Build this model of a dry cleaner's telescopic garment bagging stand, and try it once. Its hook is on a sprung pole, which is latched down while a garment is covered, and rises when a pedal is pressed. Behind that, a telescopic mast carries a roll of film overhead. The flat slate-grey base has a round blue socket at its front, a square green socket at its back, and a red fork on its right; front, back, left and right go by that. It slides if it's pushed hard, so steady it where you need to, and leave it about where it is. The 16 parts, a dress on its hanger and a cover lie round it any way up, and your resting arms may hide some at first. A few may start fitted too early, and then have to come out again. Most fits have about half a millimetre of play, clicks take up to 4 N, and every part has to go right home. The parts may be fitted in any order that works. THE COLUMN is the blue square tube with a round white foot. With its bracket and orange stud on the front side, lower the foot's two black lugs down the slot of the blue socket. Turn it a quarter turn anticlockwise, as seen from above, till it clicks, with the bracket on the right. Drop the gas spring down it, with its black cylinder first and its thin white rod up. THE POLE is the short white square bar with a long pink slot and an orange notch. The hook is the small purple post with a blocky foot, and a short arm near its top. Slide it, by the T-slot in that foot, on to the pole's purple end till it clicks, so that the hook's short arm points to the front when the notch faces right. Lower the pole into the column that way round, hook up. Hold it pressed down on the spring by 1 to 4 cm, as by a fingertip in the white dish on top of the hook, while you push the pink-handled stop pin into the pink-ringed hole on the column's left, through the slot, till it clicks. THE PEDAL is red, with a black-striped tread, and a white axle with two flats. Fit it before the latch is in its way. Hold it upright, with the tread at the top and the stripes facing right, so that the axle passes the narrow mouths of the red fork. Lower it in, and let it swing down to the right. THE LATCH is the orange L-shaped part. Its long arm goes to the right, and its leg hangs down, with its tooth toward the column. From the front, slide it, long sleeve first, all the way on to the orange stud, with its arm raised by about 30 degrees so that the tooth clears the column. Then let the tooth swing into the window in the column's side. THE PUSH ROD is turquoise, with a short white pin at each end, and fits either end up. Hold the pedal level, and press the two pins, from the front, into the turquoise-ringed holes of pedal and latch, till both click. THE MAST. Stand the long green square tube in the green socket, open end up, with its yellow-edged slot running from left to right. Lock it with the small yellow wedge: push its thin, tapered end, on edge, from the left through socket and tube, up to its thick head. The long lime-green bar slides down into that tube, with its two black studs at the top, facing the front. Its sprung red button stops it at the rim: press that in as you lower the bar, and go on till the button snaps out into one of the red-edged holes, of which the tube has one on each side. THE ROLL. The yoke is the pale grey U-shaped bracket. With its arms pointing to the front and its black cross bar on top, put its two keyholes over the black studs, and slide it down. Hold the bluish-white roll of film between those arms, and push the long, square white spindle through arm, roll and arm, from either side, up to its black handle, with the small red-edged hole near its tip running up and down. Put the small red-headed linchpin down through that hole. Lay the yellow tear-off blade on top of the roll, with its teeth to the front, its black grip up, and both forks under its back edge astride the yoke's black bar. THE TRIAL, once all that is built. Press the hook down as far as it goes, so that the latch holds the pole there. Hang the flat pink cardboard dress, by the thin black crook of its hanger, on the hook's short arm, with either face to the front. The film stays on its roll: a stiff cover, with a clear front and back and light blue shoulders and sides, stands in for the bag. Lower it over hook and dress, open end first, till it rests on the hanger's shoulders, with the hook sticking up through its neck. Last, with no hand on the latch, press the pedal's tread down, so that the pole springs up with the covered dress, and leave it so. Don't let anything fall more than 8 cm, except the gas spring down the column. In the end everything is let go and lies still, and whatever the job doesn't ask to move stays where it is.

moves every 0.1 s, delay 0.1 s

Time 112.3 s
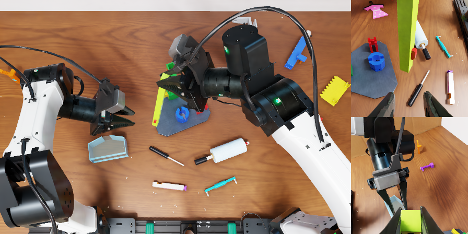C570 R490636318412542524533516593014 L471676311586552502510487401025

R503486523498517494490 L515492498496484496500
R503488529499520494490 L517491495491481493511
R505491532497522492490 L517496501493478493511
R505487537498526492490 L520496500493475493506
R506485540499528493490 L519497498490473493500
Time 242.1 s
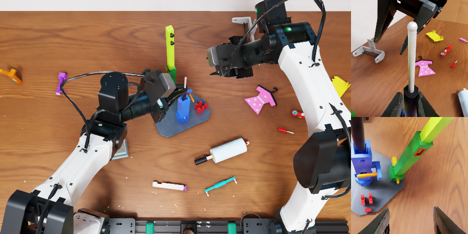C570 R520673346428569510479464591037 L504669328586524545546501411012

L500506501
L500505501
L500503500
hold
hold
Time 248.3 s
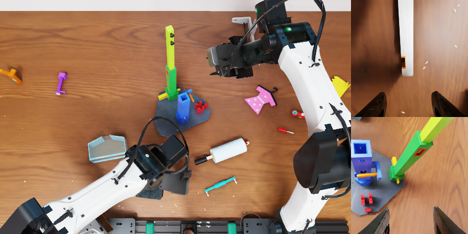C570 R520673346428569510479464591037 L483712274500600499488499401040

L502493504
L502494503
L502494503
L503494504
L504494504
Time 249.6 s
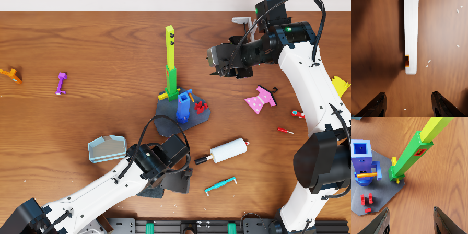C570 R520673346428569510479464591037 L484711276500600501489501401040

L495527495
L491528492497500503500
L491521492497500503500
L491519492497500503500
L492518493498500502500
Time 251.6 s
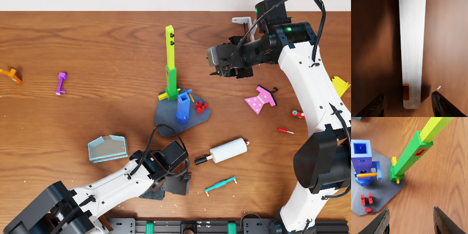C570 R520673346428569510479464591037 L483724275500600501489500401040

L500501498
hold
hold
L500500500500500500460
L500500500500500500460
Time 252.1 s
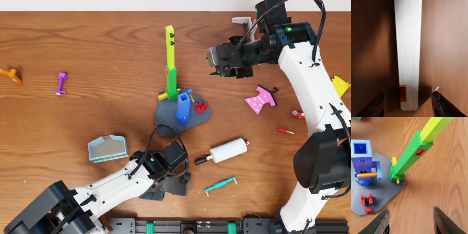C570 R520673346428569510479464591037 L483724275500600500489500401028

L500500500500500500485
L500500500500500500487
L500500500500500500487
L500500500500500500487
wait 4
R501497492499502502500 L500498500
R501493485498504504500 L500495500
R502486471496507507500 L501488502
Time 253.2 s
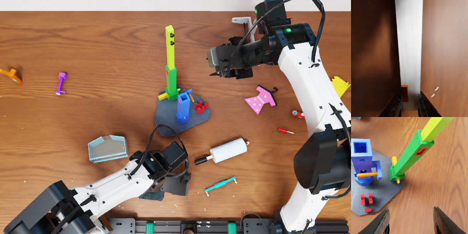C570 R520674346428569510479465591037 L483724275500600500489500401014

R502475463496509510500 L502481503501500498490
R502471460496510512500 L504476507502500497490
R503472460494511513500 L511469515503501492490
R503476460492512513500 L515465519503502489490
R503478459491512514500 L517463520503503487490
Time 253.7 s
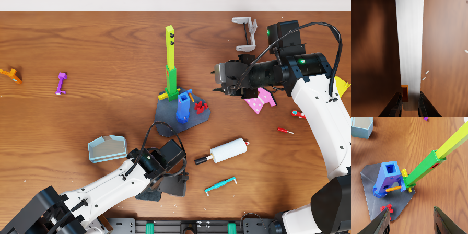C570 R522667331423561517492464593037 L481720274499600497489497401014

R502483469492509511500 L515470516503503488490
R502483469491509511500 L516470517503504487490
R502484467491510512500 L516468519502505485490
R504482461491512513500 L518463523502506483490
R503483470493509511500 L517468519503506485490
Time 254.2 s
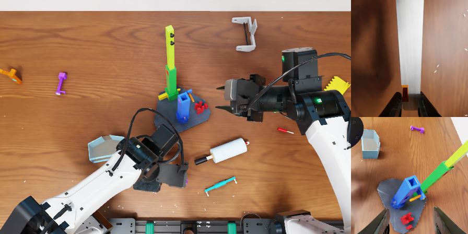C570 R523660315418551525509469595037 L484711280513599496486498401014

R502483470492509511500 L517468517503506485490
R501486468490509511500 L516466517502506484490
R502484461490510512500 L517461522502506482490
R500485470492508511500 L516467518503506484490
R495490475491507510500 L518464519502507482490
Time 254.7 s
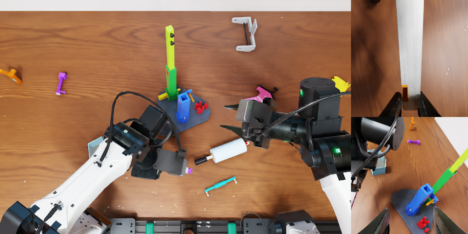C570 R525653303415543532522474594037 L487703286527596495482500402014

R490495477490508510500 L518460520501508480490
R491499481490507508500 L518462521501507482490
R491501491491506506500 L519461521501508481490
R491505501492505503500 L519459521500509479490
R492509504493504501500 L517462520502507481490
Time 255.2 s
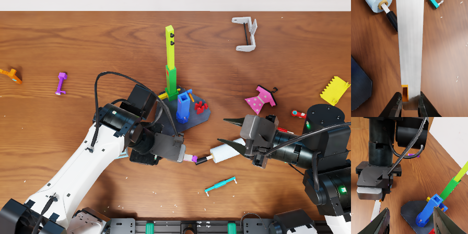C570 R522648295413534535530480593037 L491692292544589492476503403014

R496508503494504500500 L518460520502508479490
R498507503495503500500 L518459518501508480490
R499506503496503500500 L517461520502507481490
R499505502497502500500 L516464517502506482490
R499504502 L514467514502505484490
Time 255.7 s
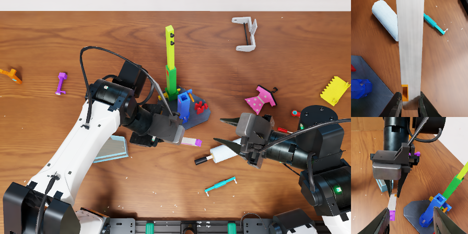C570 R520649296414535536532484593037 L495682300561578487470507405014

R499504501 L512470513502504485490
R499503501 L510473511502504487490
R499503501 L509475510502503489490
L508478509502502491490
L507479508502502492490
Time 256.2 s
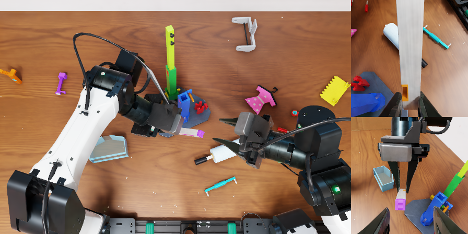C570 R520650296414536536533485593037 L498676303569570483467511406014

L506479508502501492490
L506480509502501492490
L505480508501501492490
L504483507501501494490
L504485505502501495490
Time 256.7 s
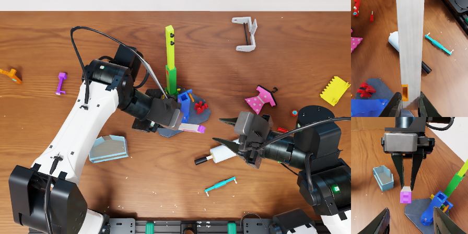C570 R520650296414536537534486593037 L499673305573566482466512407014

L503487504502500496490
L503487504502500496490
L503487504502500497490
L503488504502500497490
L502490503501500497490
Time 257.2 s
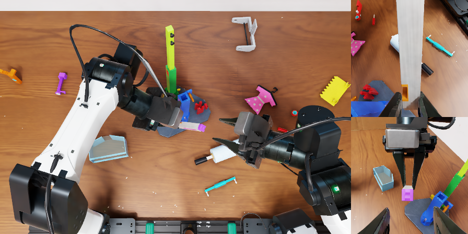C570 R520650296414536536534486593037 L500671306574565482466514407014

L501494502
L500497501
hold
hold
hold
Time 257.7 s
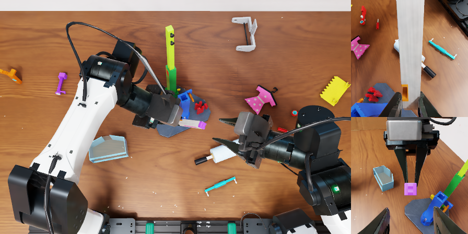C570 R520650296414536536534486593037 L500669306576563483466515407014

R497501501
R494502502
R490505504501500500500
R488507506
R488508507
R490508508498503500500
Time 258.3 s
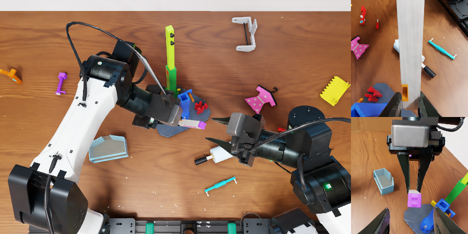C570 R516651297413534535531483594037 L500669306576563483466515407014

R495506507498504500500
R496505506498504500500
R495503506499503500500
R495503505
R495504505
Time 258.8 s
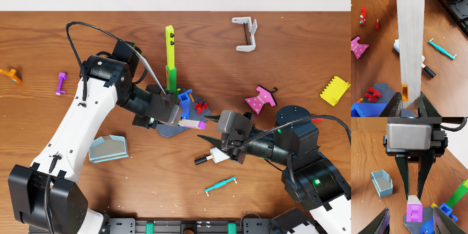C570 R512653298413534536532483593037 L500669306576563483466515407014

R495504505
R496503505
R498503504
R499502503
R499501503
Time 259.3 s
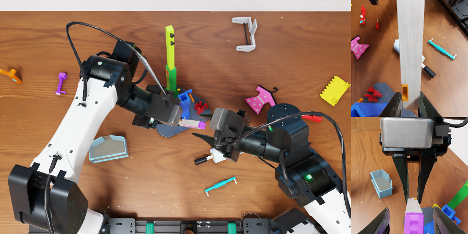C570 R509655300413535536532484593037 L500669306576563483466515407014

R500501502
R501500502
R501499502
R501499502
R501499502
hold
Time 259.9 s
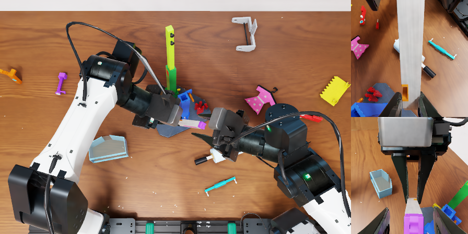C570 R509655300414535536532484593037 L500669306576563483466515407014

hold
R501499500500501500463
R501499500500500500463
R500499500500500500487
R500499500500500500487
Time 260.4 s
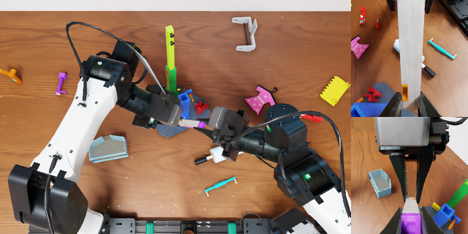C570 R509656300414536537533485593014 L500669306575563483466515407014

R500499500500500500487
hold
hold
hold
hold
L500500500500499500514
L500500500500499500512
L500500500500500500509
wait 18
L497497501
R500501500 L493494501
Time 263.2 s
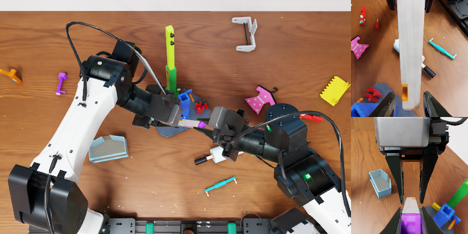C570 R509655300414536537533485593014 L500669306575563483466515407025

L485487504
L479482508
L476488518502499499500
L475497525502497499500
R500501501499501499490 L478510529499495499500
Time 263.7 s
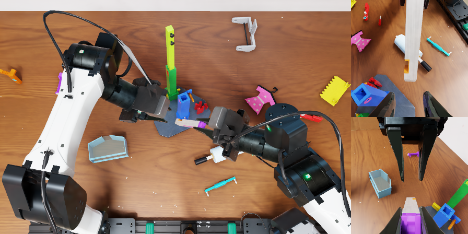C570 R509655300414536537533485593014 L492664309576563484470511405025

R500501502498502499490 L481518531497493499500
R499501502498502498490 L484521530496492499500
R498499506496505497490 L486522532495491499500
R497498510494508497490 L487521533495490499500
R497498513494509497490 L488519530494490499500
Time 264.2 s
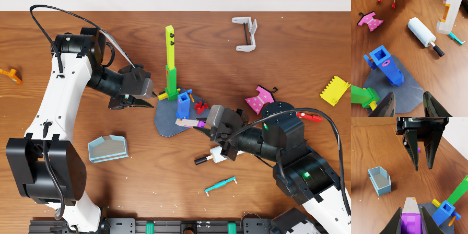C570 R509656301416540538535486593014 L483672321577563489481506402025

R498499518491513495490 L491516524494491499500
R498500521489517493490 L493512521495492499500
R497499525488520492490 L497506514497495499500
R498498527488522492490 L499502509499497499500
R499499529488523492490 L501500505
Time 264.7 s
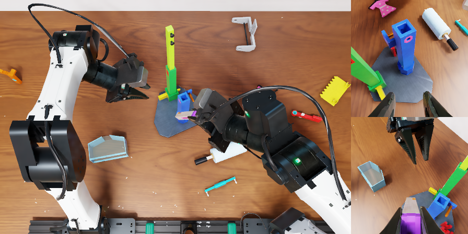C570 R506656307428554543548494587014 L480678329578562493491499400025

R500499529488523492490 L501500504
R500499528488523492490 L501500503
R500498528489522492490 L501500503
R499498527489522493490 L501500503
R499498526490522493490 L500500502
